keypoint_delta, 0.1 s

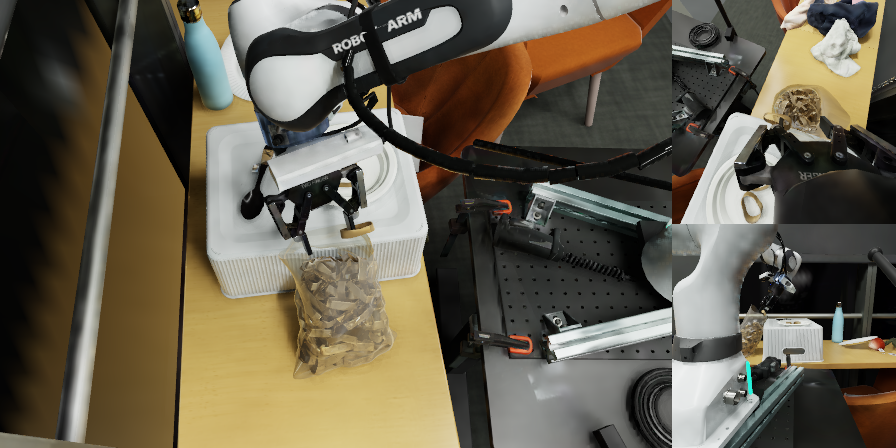R -12 665 314, 24 83 -51, -91 0 -42, 68. Camera 879, 0 89 46, 100 1 0

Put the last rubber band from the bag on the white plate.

R497480508503501503495500499
